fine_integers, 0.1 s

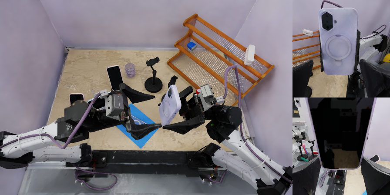R 73 -53 427, -13 91 40, 99 16 -3, 75. L 69 -17 467, 18 -95 24, -98 -18 1, 89. Camera -152 11 957, 48 -1 -88, 0 -100 1
7321,-5288,42710,-8337,-9367,-12249,7467,6883,-1664,46659,11513,-9423,14522,8896

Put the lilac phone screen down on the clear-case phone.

7326,-5283,42697,-8345,-9365,-12244,6220,7019,-2941,47751,11194,-9286,14418,8880
